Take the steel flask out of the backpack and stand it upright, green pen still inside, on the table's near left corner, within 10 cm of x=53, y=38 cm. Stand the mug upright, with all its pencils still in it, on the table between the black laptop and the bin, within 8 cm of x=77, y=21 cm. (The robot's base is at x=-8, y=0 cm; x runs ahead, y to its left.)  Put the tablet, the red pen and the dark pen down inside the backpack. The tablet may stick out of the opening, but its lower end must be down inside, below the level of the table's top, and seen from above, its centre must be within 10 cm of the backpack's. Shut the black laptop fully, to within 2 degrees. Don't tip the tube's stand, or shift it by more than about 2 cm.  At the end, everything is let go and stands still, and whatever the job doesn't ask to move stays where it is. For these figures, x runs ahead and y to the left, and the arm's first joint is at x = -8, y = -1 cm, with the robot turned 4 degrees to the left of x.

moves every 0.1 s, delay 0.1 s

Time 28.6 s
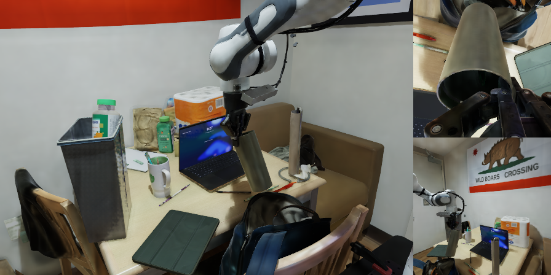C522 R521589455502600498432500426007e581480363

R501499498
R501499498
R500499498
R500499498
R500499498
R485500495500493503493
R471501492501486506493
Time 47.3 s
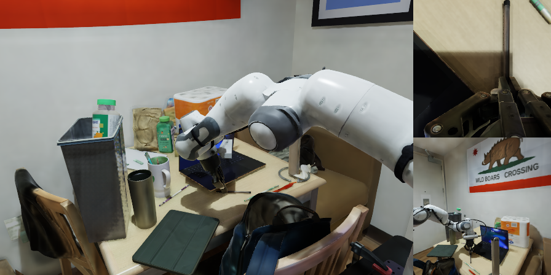C522 R512655493537593496488500401007e545546401

R501499498500500500493
hold
hold
hold
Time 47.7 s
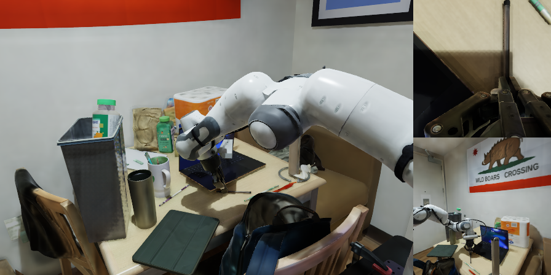C522 R513655492537593496488500401007e545545400

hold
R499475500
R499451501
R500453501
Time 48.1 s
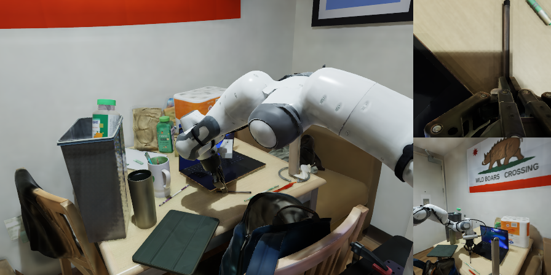C522 R512653492536593496488500401006e545543400

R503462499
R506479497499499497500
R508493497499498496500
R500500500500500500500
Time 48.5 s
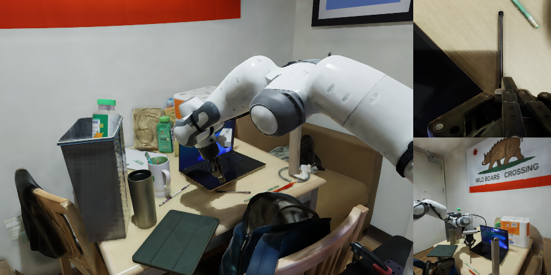C522 R511644492535594496487500401000e545537399

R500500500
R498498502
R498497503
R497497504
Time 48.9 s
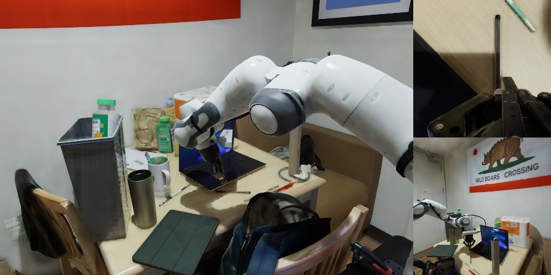C522 R512644491536593495487500401000e545536398

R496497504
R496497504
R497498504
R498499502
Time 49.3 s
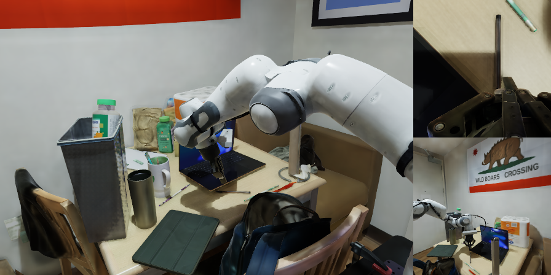C522 R511644492535593496487500401000e545536398

R499500501
hold
hold
hold
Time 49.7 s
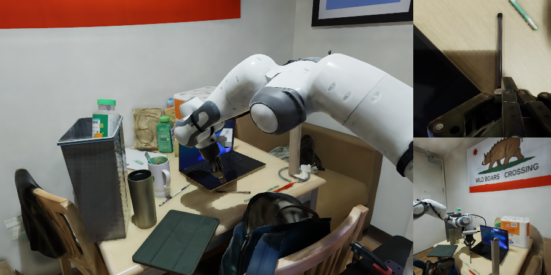C522 R511643492535594496487501401000e545536398

hold
hold
R501506501499500498526
R503512502499500497526
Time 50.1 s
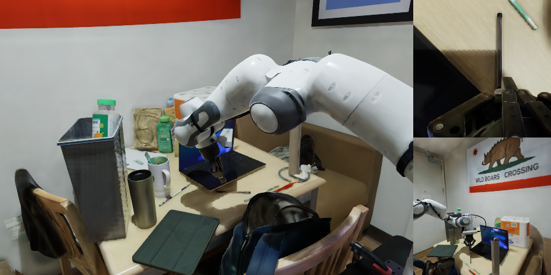C522 R511644492534594496487501401002e545536398

R505519502499500496523
R506523503499501496514
R505522505499501496500
R502519506499501497500
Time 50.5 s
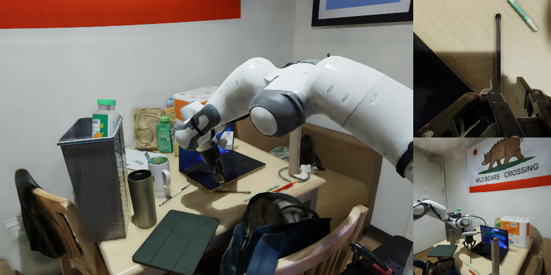C522 R513648491536593495487500401026e545538399

R500517507
R500515506
R499514505
R499514504
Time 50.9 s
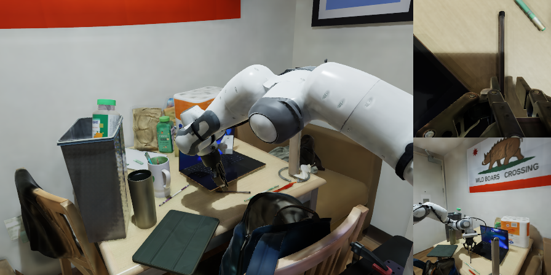C522 R513651492537593495487500401026e544542400

R499514504
R499513504
R498510504
R498508504
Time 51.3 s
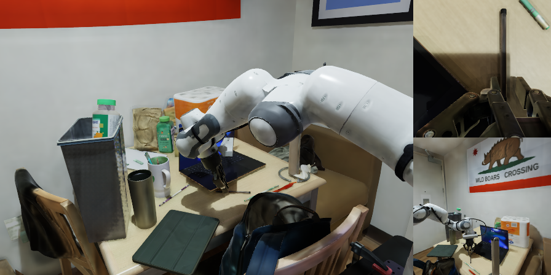C522 R514654492538592495487500401026e544544400

R498506503
R498505503
R498505503
R497504504
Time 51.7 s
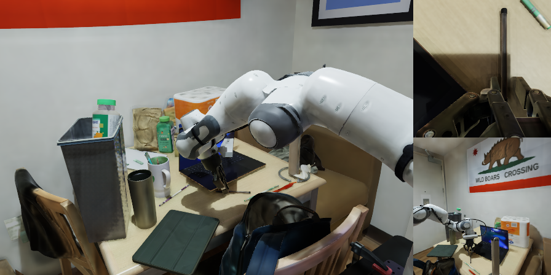C522 R514655492539592494487499401026e545545400

R494501504
R493499504
R494499503
R495499502
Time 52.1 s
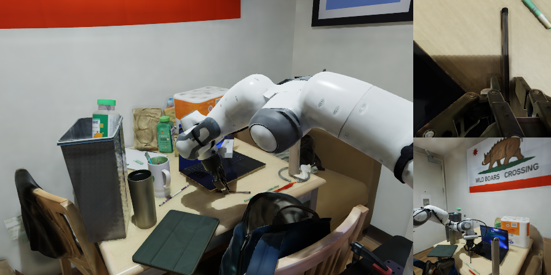C522 R514655493539592494486499401026e545547401

R497499501
hold
hold
hold
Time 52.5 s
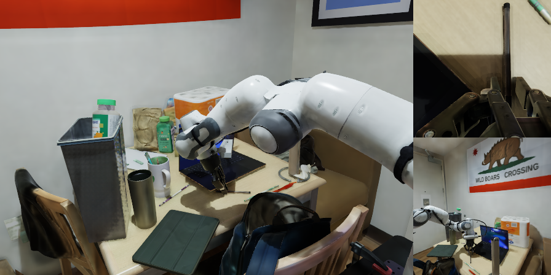C522 R513655493538592494486499401026e545548402

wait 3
R501500499
R501502499
R501502499
R501502499
R501502499
R501502499
R501502499
R501502499
R501502499
R501502499
R501502499
R501502499
R501502499
R501502499
R501502499
R501502499500500500474
R501502499500500500474
R501502499500500500477
R501502500500500500487
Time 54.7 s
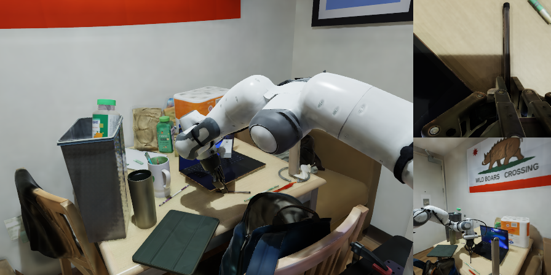C522 R513655492538592494486499401006e545548401

R502502502501500500494
R502502502501500500494
R502502502501500500494
R502502502
R502502502
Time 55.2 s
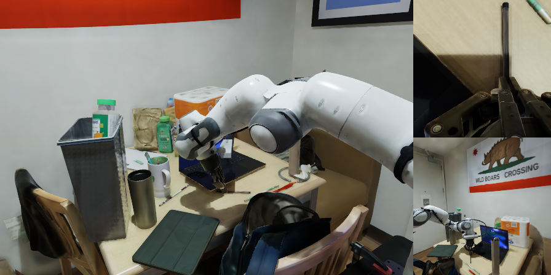C522 R513655492538592494486499401006e545548401

R502502502
R502502502
R502502502
R502502502
R502502502
R502502502
R502502502
R502502502
R502502502
R502502502
R502502502
R502502502
R502502502
R502502502
R502502502
R502498502
R502494502
R502490502
R502486502
R502470502
R501454502
R500455502
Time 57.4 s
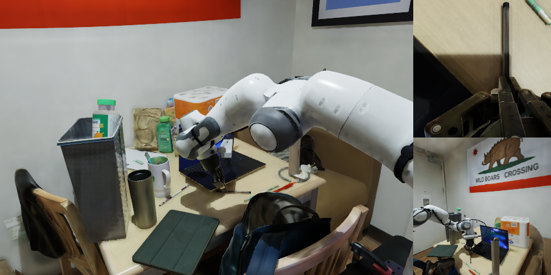C522 R513654493538592495486500401006e545546401

R501462500
R501469501
R503477500
R505483499
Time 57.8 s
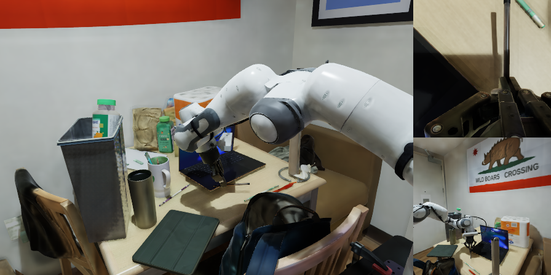C522 R512648493537593495486500401006e545541400

R505485499
R504486500
R503488500
R502492500
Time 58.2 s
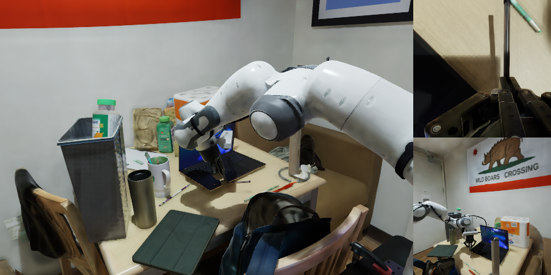C522 R513645493538592495486500401006e545540400

R501497500
hold
R500503500
R499503501
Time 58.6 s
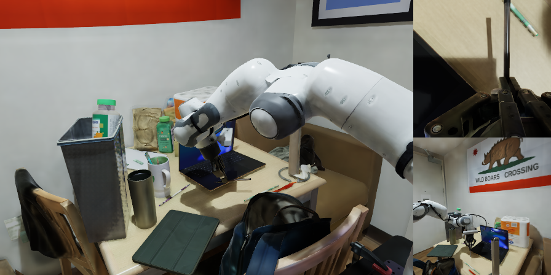C522 R513643492538592494486500401006e545539399

R499502501
R499502502
R499502502
R499502502
R499502502
R499502502
R502486491498493505494
R506471479495487509494
R511456467493482513494
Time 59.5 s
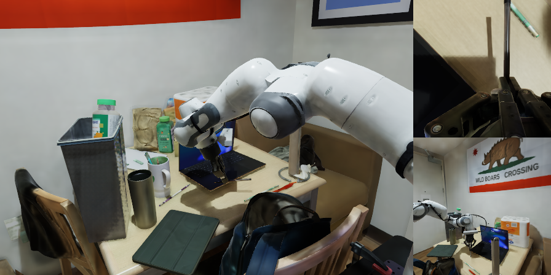C522 R513643493537593496492498400006e546534398

R514443456491480515494
R514438447490479517494
R514439441489479518494
R513441439489478519494
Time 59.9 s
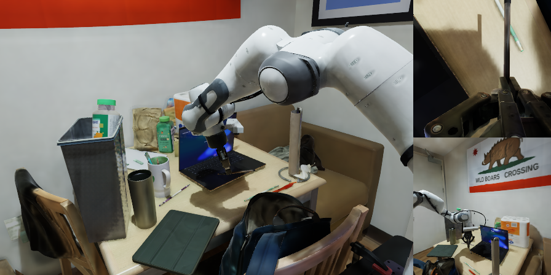C522 R517627485527596494513490401006e552515392

R513444440490478520494
R513448443490478520494
R513451446491478520494
R512459448491479520494
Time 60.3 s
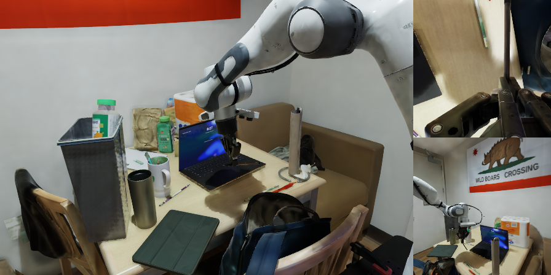C522 R522613471514598488537483409006e564497383

R512466450492479520494
R512476452492479520494
R512484453492479519494
R512489455493479519494
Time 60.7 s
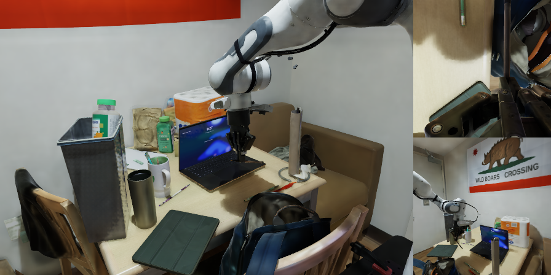C522 R526605458501598479559482421006e574487376

R511491456493479519494
R511491457493479519494
R511490457493479519494
R512490457492479519494
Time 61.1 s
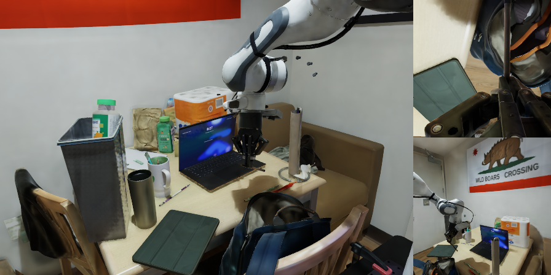C522 R530606446492595470577487438006e581483372

R512489457492479518494
R512503465494484515494
R512516473496488512494
R512528479497492509494
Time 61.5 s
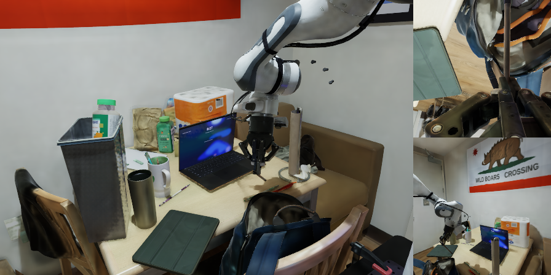C522 R534607435486590460589494455006e584481370

R511536488499496507494
R509542496501499505494
R508546500502500503494
R504536503502501502494
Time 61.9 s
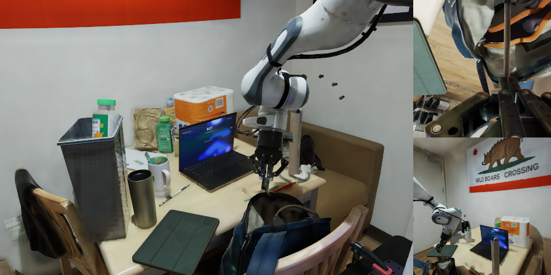C522 R539619430484589457591496459006e583483372

R504537504
R504538505501501503494
R506542505502501503494
R505535505501502503494
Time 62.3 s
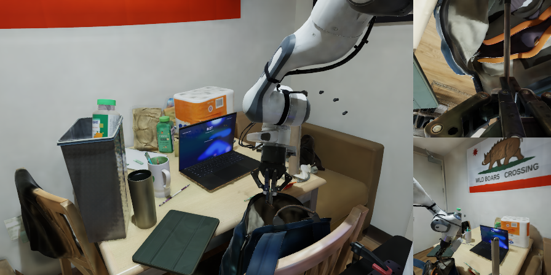C522 R542630429485589457591496460006e580486378

R505537505501502502494
R505538505502502502494e501517527
R505541505502502502494e503519530
R504535505502502503494
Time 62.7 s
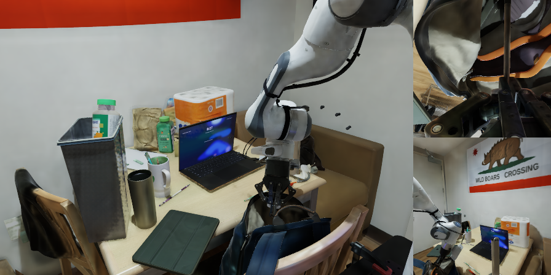C522 R545642429484589457591496459006e578490384

R505532505
R503527506
R500524506
R498520507e512513520
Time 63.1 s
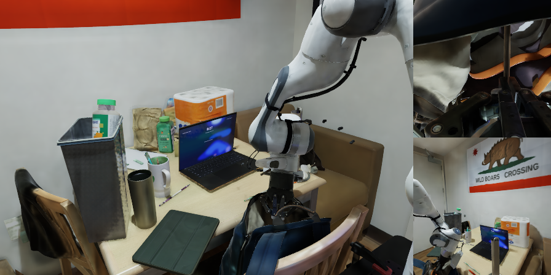C522 R548651428484589457591496459006e579495390

R497517507e516511520
R498513508
R500511509
R500510509
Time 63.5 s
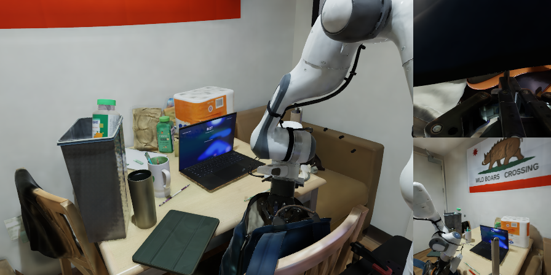C522 R549656427483589457591498459006e581497394

R498509509e516508514
R498509509e518509515
R498507509
R498505509
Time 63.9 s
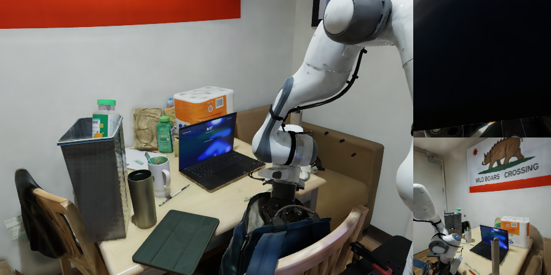C522 R549658427483589457592498460006e583499397

R496502509
R495500509
R494500509
R495499510
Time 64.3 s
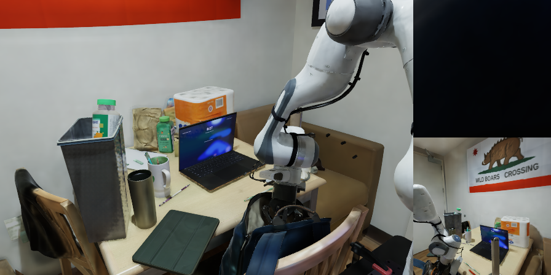C522 R550659427482589457591499459006e585499398

R496500509
R498500506
R499501503
hold
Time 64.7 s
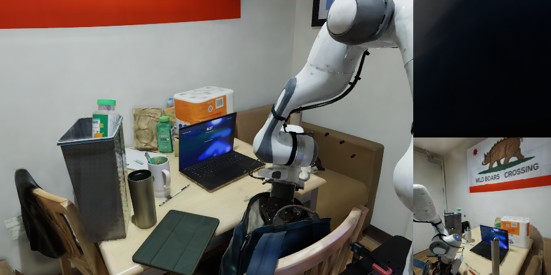C522 R549659429482589459591499458006e585500398

hold
hold
hold
hold
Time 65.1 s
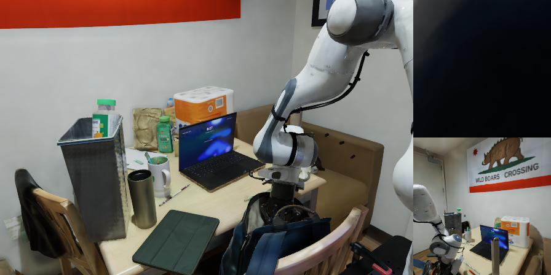C522 R548659429481589459591499457006e585500399

hold
R500499500500499499520
R500499500500499499520
R500499500500500500519
R500499499500500500509
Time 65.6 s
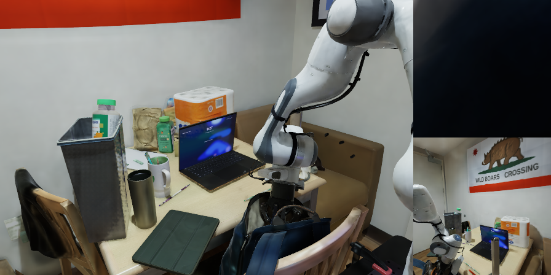C522 R549659429482589459591499458026e585500399

hold
hold
hold
hold
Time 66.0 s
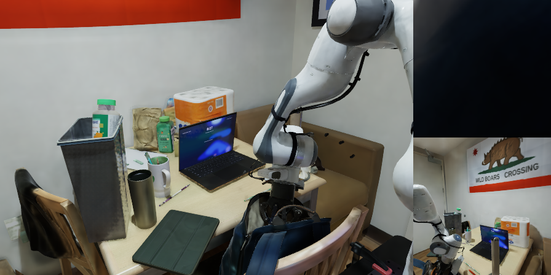C522 R548659429482589459591499458026e586498397

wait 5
R496477503
R491454507
R487433509
R485418511
R485413511e513462451
R487413510e513466453
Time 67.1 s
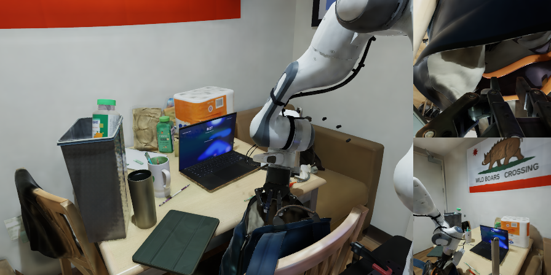C522 R543641433481589459590500457026e587491389

R489416509
R491419509
R496431518503502495500
R499443528507504492500
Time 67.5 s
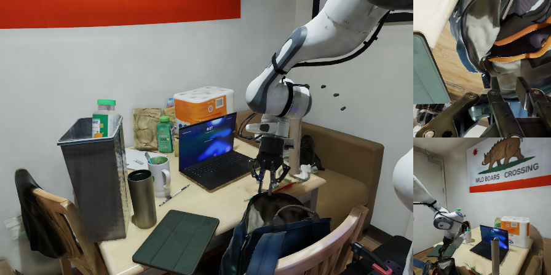C522 R538617436481590460590500457026e589484377

R506467536511507488500
R509486541514509485500
R511501543516510483500
R510508547517511483500
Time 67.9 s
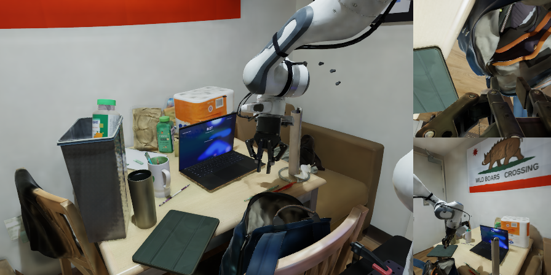C522 R540608447490596473586494449026e589481372

R510511549518511484500
R509512552518511484500
R510513554519512484500
R509513554519512484500
